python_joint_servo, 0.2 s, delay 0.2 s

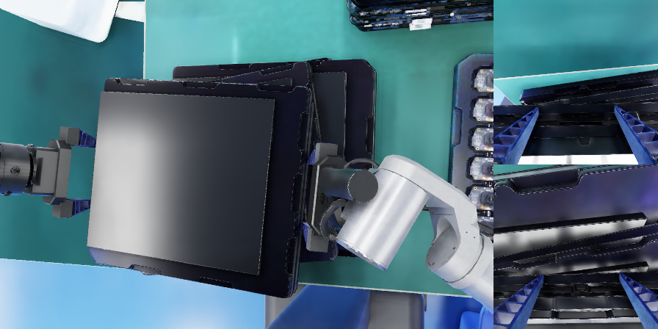R joints -30 -43 32 -123 -62 81 63, 280 -46 105, 3 43 -90, -100 9 1, 103. L joints -18 75 -15 -84 101 82 4, 310 369 109, -3 -38 -92, 100 -9 0, 103. Camera 309 -203 924, 2 31 -95, 1 -95 -31
right.servo_j([-0.520, -0.748, 0.566, -2.145, -1.080, 1.419, 1.100])
right.gripper.move(0.103)
left.servo_j([-0.311, 1.312, -0.269, -1.472, 1.758, 1.431, 0.072])
left.gripper.move(0.103)

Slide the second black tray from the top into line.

right.servo_j([-0.582, -0.729, 0.517, -2.005, -1.189, 1.435, 0.916])
left.servo_j([-0.176, 1.350, -0.207, -1.620, 1.799, 1.334, -0.055])
